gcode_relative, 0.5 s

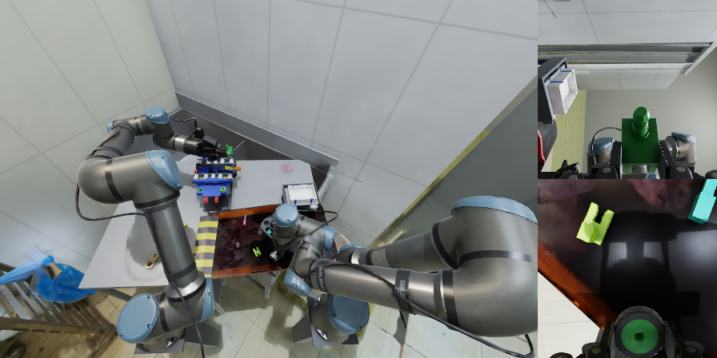R 234 -129 64, 0 0 -100, 78 -63 0, 43. L 583 100 314, -25 -97 0, 1 -1 100, 32. Camera -92 -51 951, 63 -4 -77, -4 -100 2

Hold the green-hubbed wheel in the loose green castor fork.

T1 G91 G1 X58.8 Y41.9 Z75.8 A-0.1 B0.1 C-4.1 S2.8
T2 G91 G1 X0.0 Y1.3 Z-0.1 A0.0 B0.0 C0.0 S0.0
